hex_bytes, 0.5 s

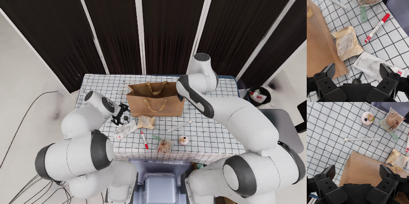R 200 846 520, -2 100 -3, -92 -3 -39, 85. L -199 1017 467, 48 88 1, -45 25 -86, 85. Camera 1182, -1 86 50, 100 1 0

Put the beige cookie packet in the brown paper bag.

A776258257FE82467500088F7AF94287D90560800B
